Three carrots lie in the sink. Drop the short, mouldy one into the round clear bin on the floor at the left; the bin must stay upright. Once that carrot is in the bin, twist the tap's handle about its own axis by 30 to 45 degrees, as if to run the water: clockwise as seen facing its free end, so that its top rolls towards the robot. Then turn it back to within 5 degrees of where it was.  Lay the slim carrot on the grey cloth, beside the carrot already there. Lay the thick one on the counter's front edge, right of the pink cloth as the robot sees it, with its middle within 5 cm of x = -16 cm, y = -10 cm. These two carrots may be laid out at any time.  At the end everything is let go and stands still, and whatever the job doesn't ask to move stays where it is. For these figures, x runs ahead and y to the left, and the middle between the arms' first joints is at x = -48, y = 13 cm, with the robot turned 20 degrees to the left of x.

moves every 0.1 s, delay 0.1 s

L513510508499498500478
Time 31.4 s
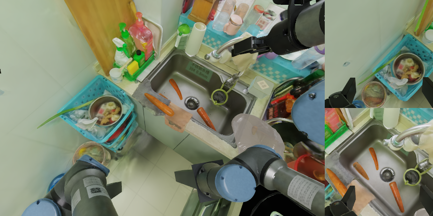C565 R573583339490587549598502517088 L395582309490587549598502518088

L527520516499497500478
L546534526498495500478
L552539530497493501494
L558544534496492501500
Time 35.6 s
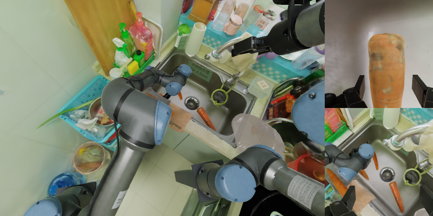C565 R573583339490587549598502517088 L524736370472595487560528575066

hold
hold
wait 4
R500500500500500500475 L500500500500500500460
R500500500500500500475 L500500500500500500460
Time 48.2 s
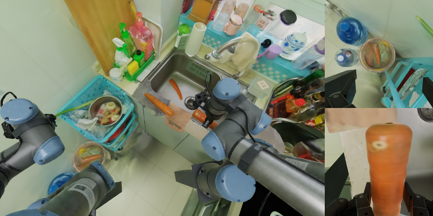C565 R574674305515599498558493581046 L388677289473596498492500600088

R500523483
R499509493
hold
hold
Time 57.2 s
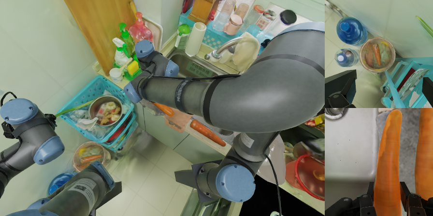C565 R504686361515599498446507416043 L388677289473596498492500600088

R498478500
R509462502503500497500
R520455502505501495500
R546466504509503489500
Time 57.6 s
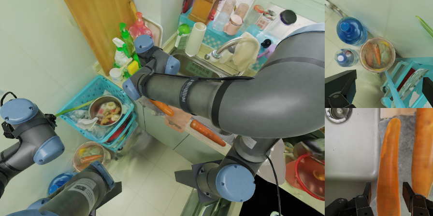C565 R508675361519598500446511416047 L388677289473596498492500600088

R564483504510504485500
R578497505512505482500
R577498505513505482500
R577499505513505482500
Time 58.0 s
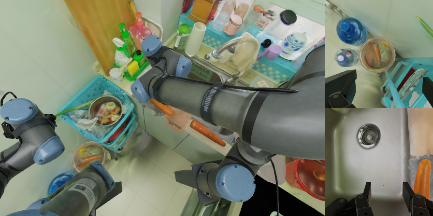C565 R533671363539591512446533423047 L388677289473596498492500600088

R576499505513505482500
R577498506513505482500
R577499506513505482500
R576498506513504482500
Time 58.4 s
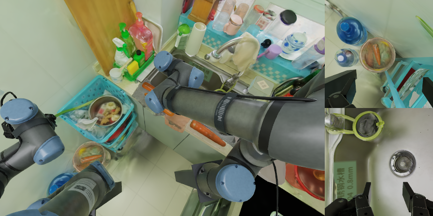C565 R558671364558579522451554432047 L388677289473596498492500600088

R576498505513505482500
R576497505513505482500
R577497505513505482500
R576498505512504483500
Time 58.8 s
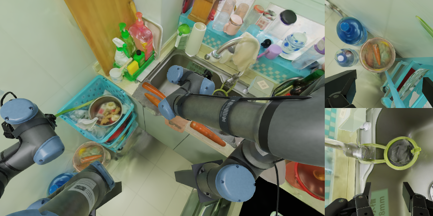C565 R589670366577556530464577447047 L388677289473596498492500600088

R576500506512504483500
R564505508509503488500
R553508509506502492500
R528506506502501497500
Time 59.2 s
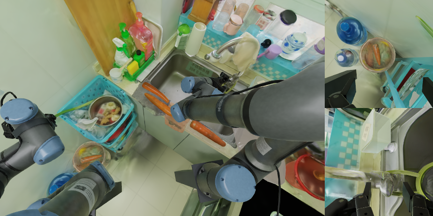C565 R613671369586539532476588458047 L388677289473596498492500600088

R512503502
hold
hold
hold
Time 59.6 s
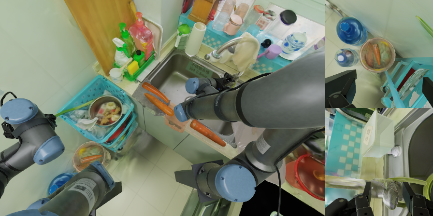C565 R617672369587538532477588458047 L388677289473596498492500600088

R507503504500500500473
R515506508500500500473
R523509510500500500475
R524510509500500500492
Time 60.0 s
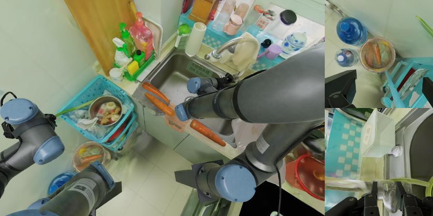C565 R621673372587538532477588459019 L388677289473596498492500600088

R519508506
R514506505
R506502503
R503501501
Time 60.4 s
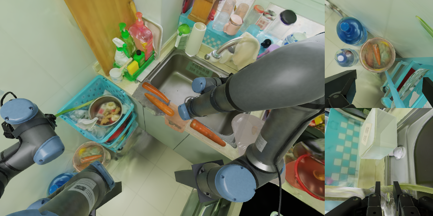C565 R626676373587538532477588459020 L388677289473596498492500600088

hold
hold
R500500500502501501487
R500500499504502502487
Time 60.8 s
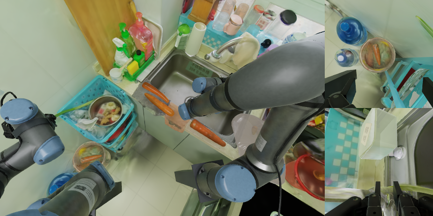C565 R626676374587538532477588459019 L388677289473596498492500600088

R499503497514506505489
R499506495522509508500
R498510495531514511500
R497512495534515513500
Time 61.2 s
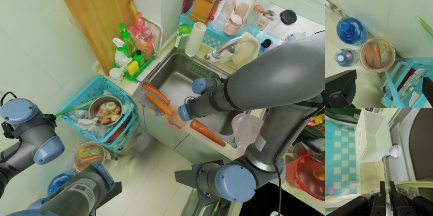C565 R626677372587538532465593484008 L388677289473596498492500600088

R496512497531514512500
R496510498526511510500
R498506499514506506500
R499503500506503502500
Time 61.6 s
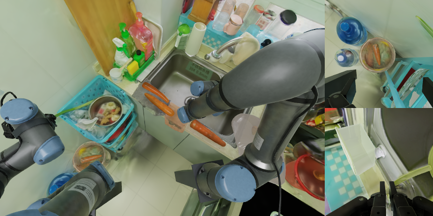C565 R625681371587538532454586522008 L388677289473596498492500600088

hold
hold
hold
hold
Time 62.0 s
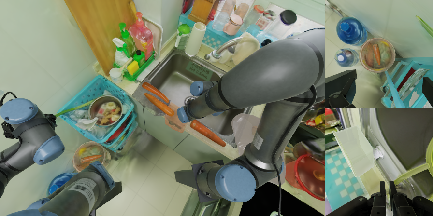C565 R625681371587538532454586522008 L388677289473596498492500600088

R501497500490495497500
R502494501480491493500
R504489502467486488500
R505487504462484486500
R504487506464484486500
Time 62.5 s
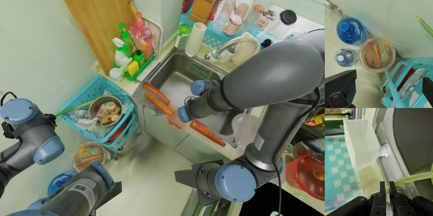C565 R626678372587538531465592484008 L388677289473596498492500600088

R503489506470486489500
R501493504484492494500
R501496502494497498500
hold
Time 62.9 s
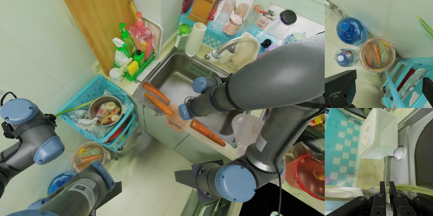C565 R626676374587539532477587456008 L388677289473596498492500600088

hold
hold
R499499500500500499540
R498498499500500499540
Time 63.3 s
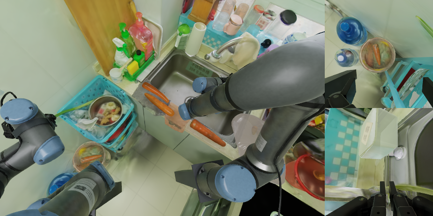C565 R626676374587538532477587457008 L388677289473596498492500600088

R487494495500500500540
R477490491500500501537
R467485487500500500523
R464484486500500500510
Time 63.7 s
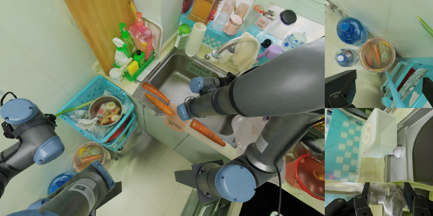C565 R621673372587538532478587456055 L388677289473596498492500600088

R472487489
R481492494
R493497497
R496498499
